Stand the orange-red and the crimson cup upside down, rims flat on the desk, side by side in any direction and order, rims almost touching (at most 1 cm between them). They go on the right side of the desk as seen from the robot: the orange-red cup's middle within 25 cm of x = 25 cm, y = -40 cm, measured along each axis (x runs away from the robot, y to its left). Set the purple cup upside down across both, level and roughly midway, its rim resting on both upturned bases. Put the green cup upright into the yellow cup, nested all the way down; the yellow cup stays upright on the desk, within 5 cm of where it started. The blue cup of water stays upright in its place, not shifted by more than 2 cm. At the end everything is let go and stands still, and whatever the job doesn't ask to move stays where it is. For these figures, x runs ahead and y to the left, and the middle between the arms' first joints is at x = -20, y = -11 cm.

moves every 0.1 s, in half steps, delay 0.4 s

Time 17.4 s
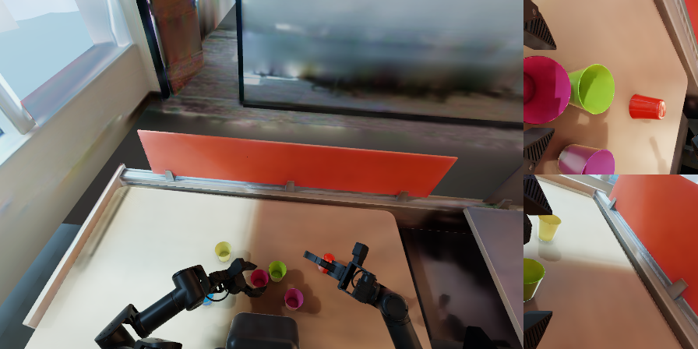C548 R552756371442550564568574503106e618742256 L508792362571562534543500410088e395752290

R473484492498504520500 L500456500498500500487
R473484492498504520500 L501422510493494489490e512510499
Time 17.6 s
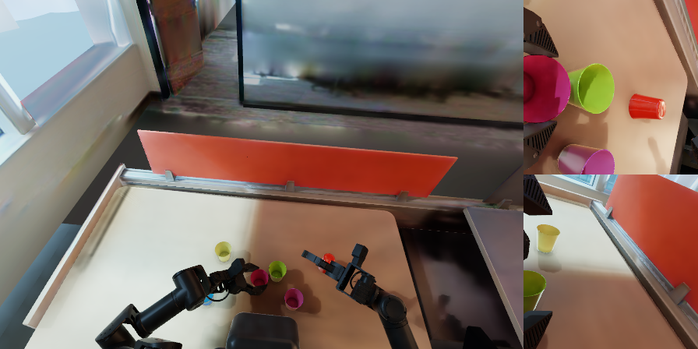C548 R549754371439547564562578502106e616745255 L508793362571562534543500410076e395752290

R471484491498502520500 L499406516486486477490e521524488
R469484491498502520500 L495410516477476466490
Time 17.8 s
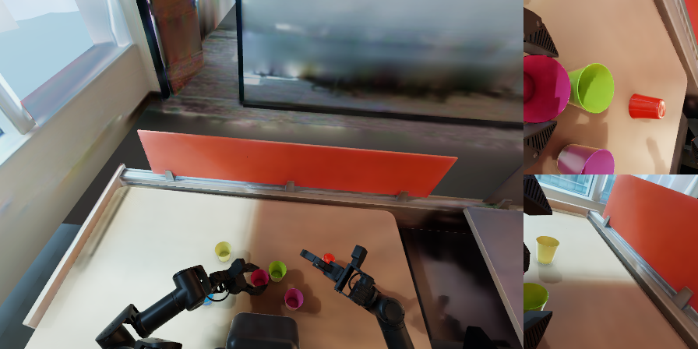C548 R546752370437542565556583500106e614747254 L508792362571562534543500410076e395752290

R471484493498504520500 L492420521472470460490
R471484495498504520500 L490432523468468457490
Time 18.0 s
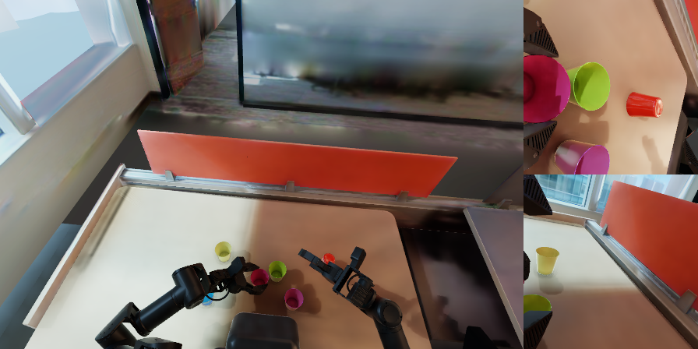C548 R543750369435538566550587499106e612749252 L508787362571562533544497410076e395752291

R471486495496504522500 L488438527466468457490
R471486495496502522500 L487448529466468457490
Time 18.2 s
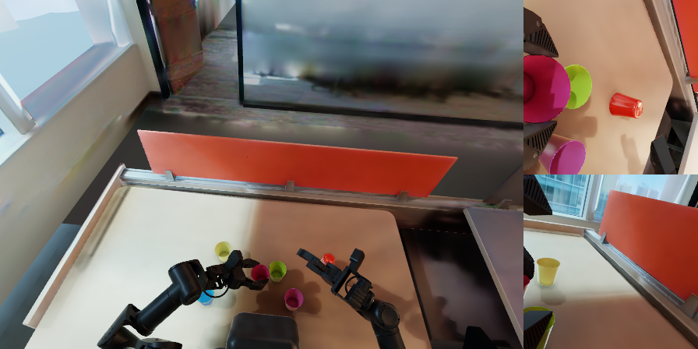C548 R540749369433534566544590498106e609751251 L509778363575557533548487413076e398755290

R472488497498502520500 L487450531466468457490e580546456
R474490498498504520500 L489458531466468457490e578540457
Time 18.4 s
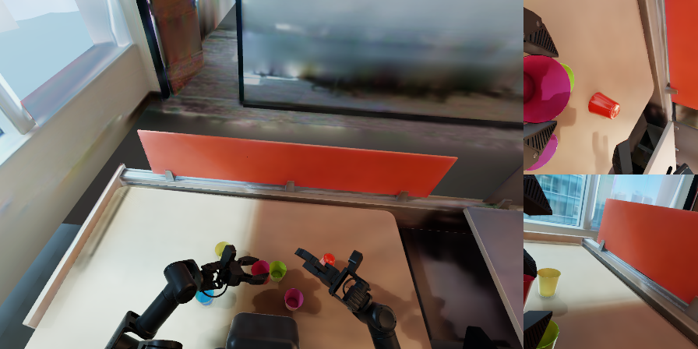C548 R537746368432529567535593496106e606754250 L509768365581547536554466423076e404761285

R474490498498504520500 L489460533466468455490
R476492500498504520500 L487468533466470455490
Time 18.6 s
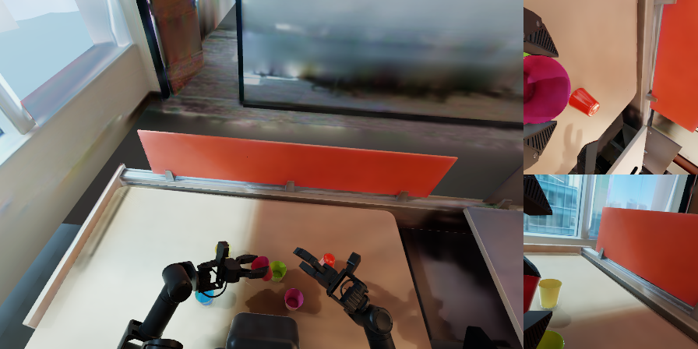C548 R535745368430525567529595495106e604756249 L508763367583540538555452431076e408764282

R476492504498504520500 L489470531466470457490
R478496506498504518500 L489474531464470457490e532510455
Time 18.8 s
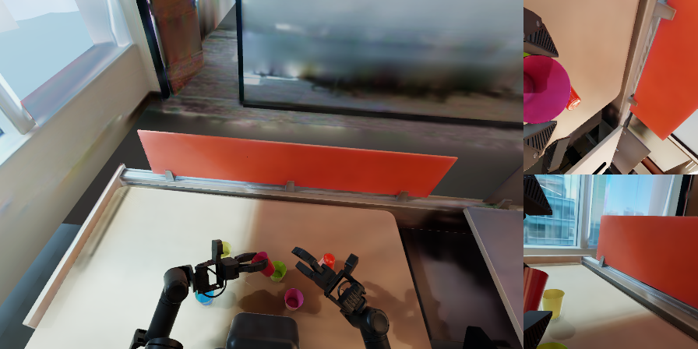C548 R532744368430520568522597494106e601757248 L508758369584532543553436444076e416768278

R480498506498502518500 L491476529466470455490e526506455
R483500508497502512500 L496484524466472457490
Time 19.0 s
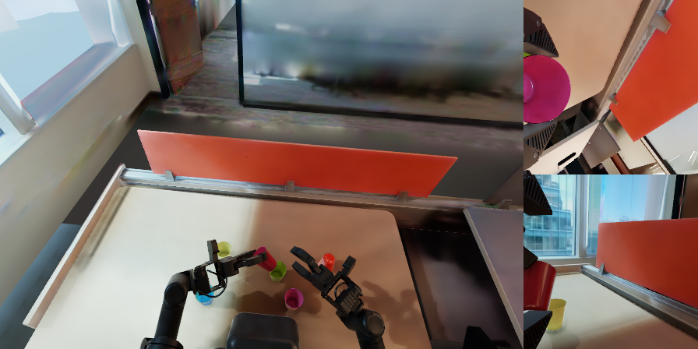C548 R529742368429514569513599493106e597760247 L507752374583522550545419462076e425772273

R485502509497502508500 L500480522466472455490
R487500509 L497476528472476462490e546502478
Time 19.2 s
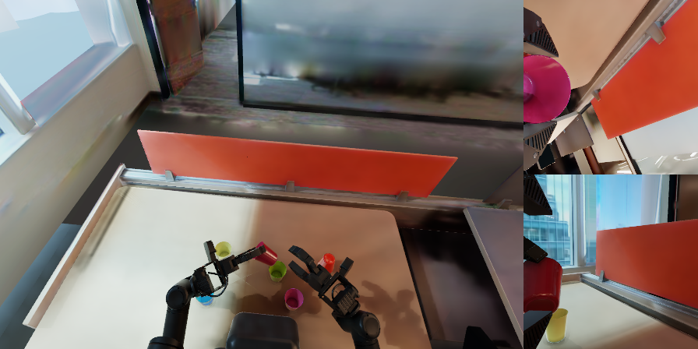C548 R527741368429511570508599492106e594761246 L505749377581517556537411474076e430773269

R491500509 L495474531479482470490e514500499
R497500506 L499484514489492487490
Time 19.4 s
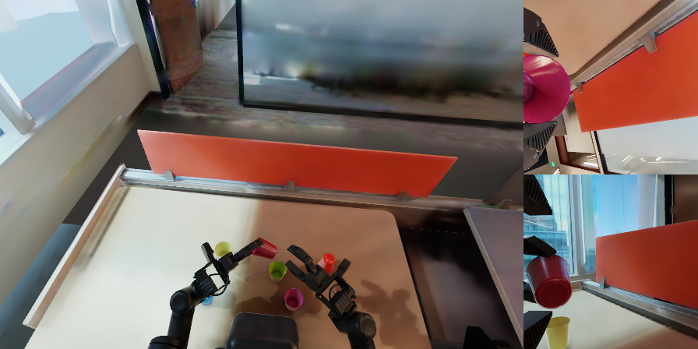C548 R525741369429508570502600492106e592763246 L504747380577512563525404488076e433774265

L504490502
L502494500
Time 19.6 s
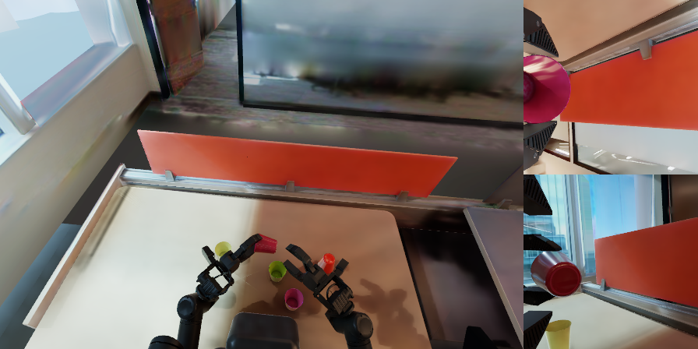C548 R524741370429506571500600491106e590763246 L503745383572509569510401502076e441774261

L500496500
hold
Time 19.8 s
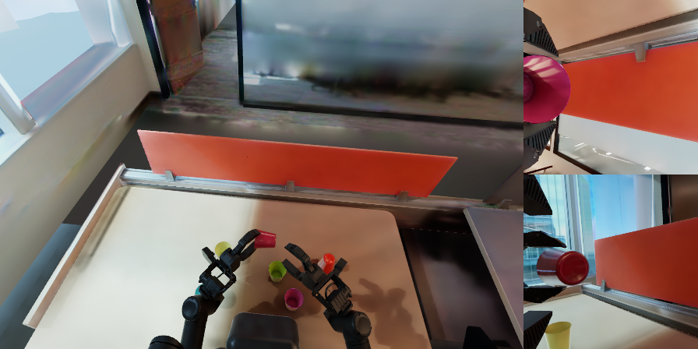C548 R523741370429506571499600491106e589764247 L503744386568508573502400509076e442774261

hold
hold
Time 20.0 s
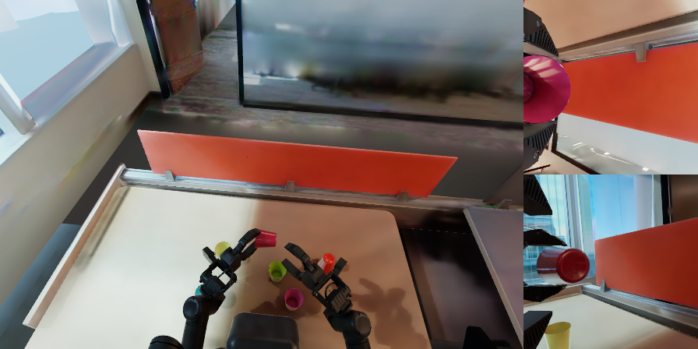C548 R523741370429506571499600491106e589764247 L503743386568508573501400510076e442774261

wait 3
R482504520
R465506537
R457502540500498504493 Le461498508
R461500538500498504493 Le447498509
R469500533500500502484 L504502498
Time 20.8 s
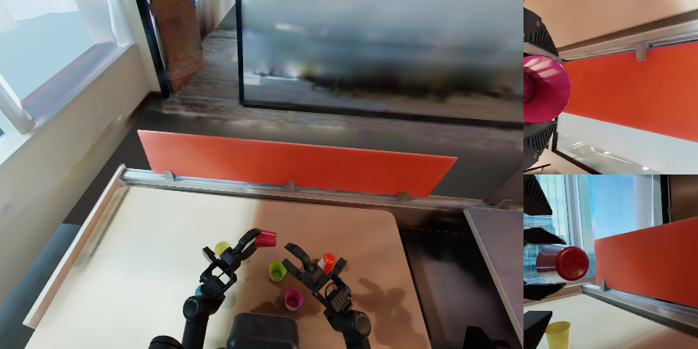C548 R523741371430506571500600491106e589764248 L503743386568507573501400509076e442774261

R472498527502500500487
R480500518500500500481e502498524 Le451494513
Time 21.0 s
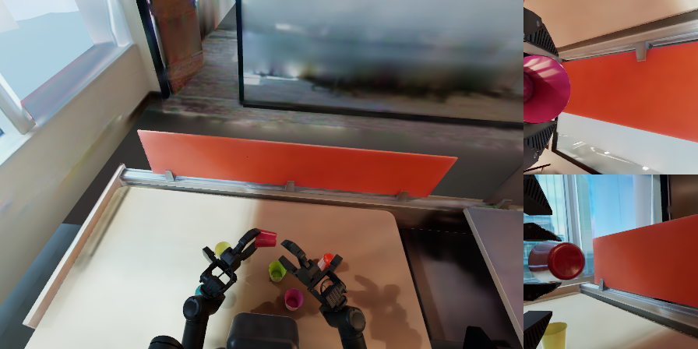C548 R518742376429506571499600491106e586765253 L503742386568507573500400510076e439774262

R485500513500500500486e510496517 Le435492516
R490500505500498500460 L504502498
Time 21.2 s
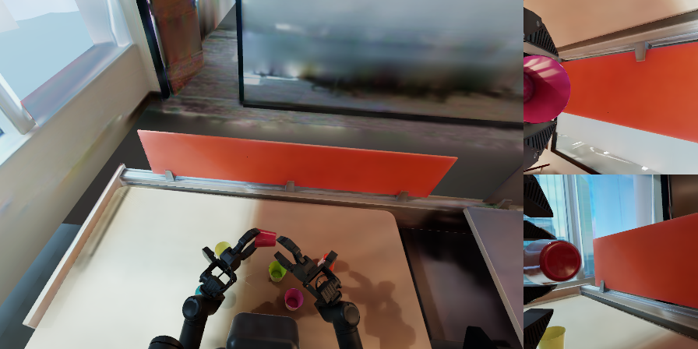C548 R516743379429506571499600491101e585766256 L503743386568507573501400509076e437774262

R496500502500498500464
R500500500500500500473 Le461492512
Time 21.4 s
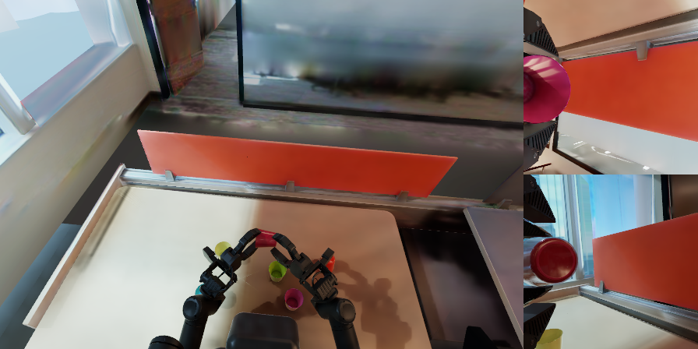C548 R513743381430506571499600491091e584766259 L503742386568507573500400509076e436774263

R500500500500500500486 Le461492512
R500500500500500500486 L498500498500500500523
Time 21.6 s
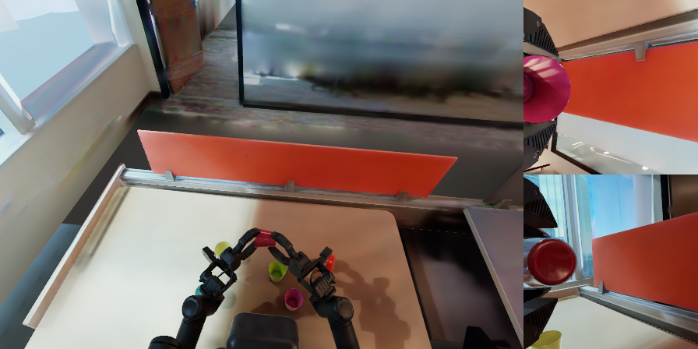C548 R512743382429506571499600491079e584766260 L503743386568507573501400509076e431773264

R500500500500500500486 L496500496500500500523
R526504496 L491506473500500502529e452488482
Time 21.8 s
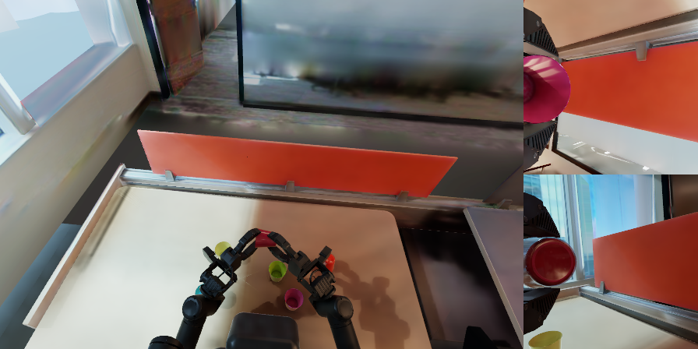C548 R512743383429506570499600491063e585766261 L503743386568507573501400509076e430773264

R552508493 L487516449500500502518e442482459
R583522488502498476490 L504532429510514523509
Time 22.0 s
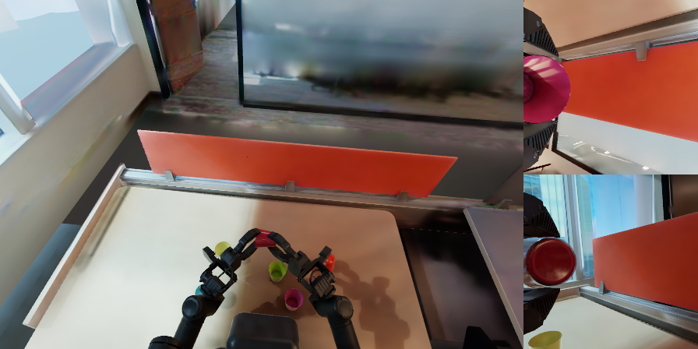C548 R511743383429506570499600491063e585766261 L503742386568507573500400509078e427773265

R597534483504494455490 L517542424520526542500
R607538480507492441490 L522542430527530552500
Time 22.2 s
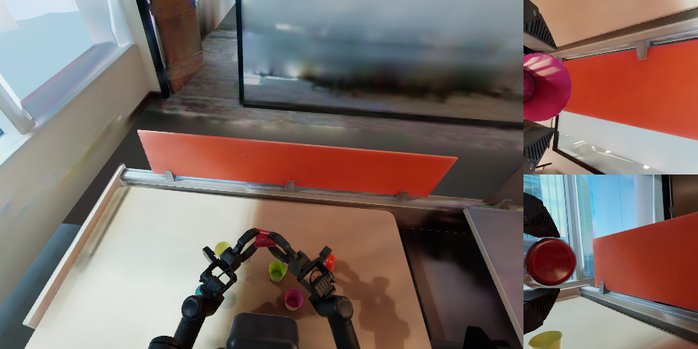C548 R512743382429505570498600491063e585766261 L503742385568507573501400509094e426772264

R606546476506490437490 L526544431529530552500
R608552474506490435490 L534546431529532552500
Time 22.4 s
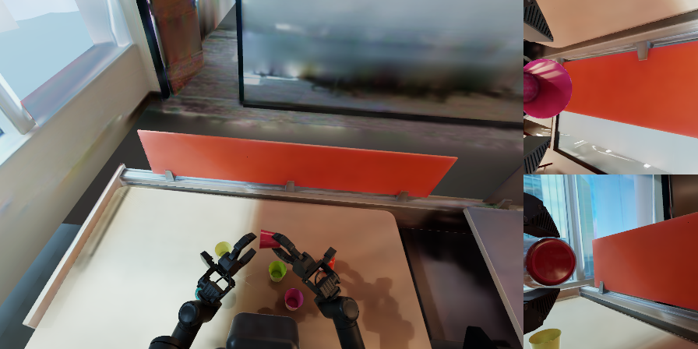C548 R518744381429507570501600491063e590764259 L502743379570507571504400506106e420771261

R612558474506490433490 L542546428527534552500
R612562472506490433490 L546544430527532552500e472480547
